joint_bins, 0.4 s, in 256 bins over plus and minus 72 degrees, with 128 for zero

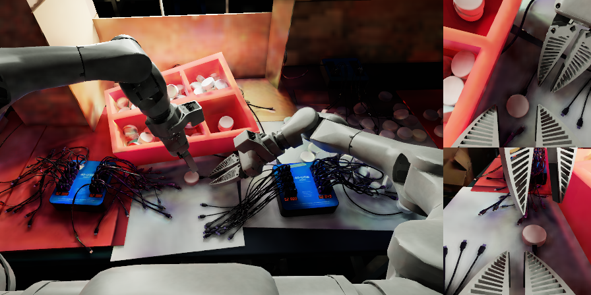R joints -26 -46 -85 -73 39 6 58, 487 -4 38, -9 79 -61, 99 12 0, 21. L joints -14 37 107 -98 -95 65 1, 514 70 98, 12 -17 -98, -86 -51 -2, 56. Camera -34 -32 801, 65 0 -76, -2 -100 -2

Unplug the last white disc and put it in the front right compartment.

127 133 129 136 129 129 128 47 127 125 138 131 138 120 116 122
